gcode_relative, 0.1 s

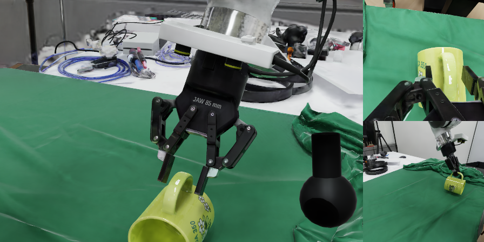R 391 -145 112, -57 9 -82, -6 99 15, 46. Camera -152 -398 459, 83 39 -40, 42 -91 0

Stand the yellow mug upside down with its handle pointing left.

G91 G1 X-0.9 Y0.3 Z0.1 A-0.8 B0.3 C0.1 S5.7
